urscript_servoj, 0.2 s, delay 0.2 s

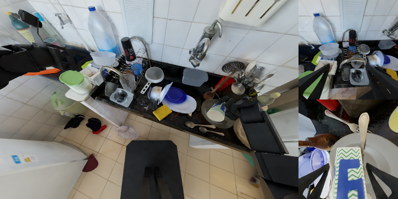R joints 7 34 -11 -97 -62 -40 59, 455 -453 54, 48 5 -88, -67 -62 -40, 94. L joints 53 -83 -61 121 83 14 -20, 550 324 368, 84 -35 -42, -38 -92 0, 91. Torso joints 13. Base. Camera 218 27 570, 50 0 -86, 0 -100 0
servoj([0.1272, 0.5875, -0.1953, -1.6951, -1.0790, -0.7015, 1.0233]) # right
rq_move(15) # right
servoj([0.9199, -1.4485, -1.0695, 2.1045, 1.4540, 0.2481, -0.3427]) # left
rq_move(24) # left
set_torso([0.013])
set_base([0.000, 0.000, 0.0000])

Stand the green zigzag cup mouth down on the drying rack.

servoj([0.1271, 0.5841, -0.1951, -1.6951, -1.0787, -0.6998, 1.0177]) # right
rq_move(54) # right
servoj([0.9195, -1.4485, -1.0680, 2.1063, 1.4546, 0.2481, -0.3427]) # left
rq_move(21) # left
